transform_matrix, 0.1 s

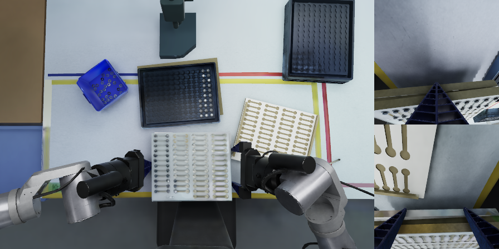R 191 -129 43, 0 31 -95, -100 2 1, 103. L 195 143 45, 7 -35 -93, 100 -1 8, 0. Camera 300 5 765, 4 3 -100, 0 -100 -3
right matrix: -0.021 -1.000 -0.004 0.191 -0.950 0.019 0.313 -0.129 -0.313 0.011 -0.950 0.043; gripper: 0.103
left matrix: 0.037 0.997 0.067 0.195 0.935 -0.010 -0.355 0.143 -0.353 0.076 -0.933 0.045; gripper: 0.000

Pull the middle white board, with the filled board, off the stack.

right matrix: 0.007 -1.000 -0.002 0.192 -0.933 -0.007 0.361 -0.089 -0.361 -0.001 -0.933 0.047
left matrix: 0.038 0.997 0.064 0.191 0.915 -0.009 -0.403 0.142 -0.402 0.074 -0.913 0.048
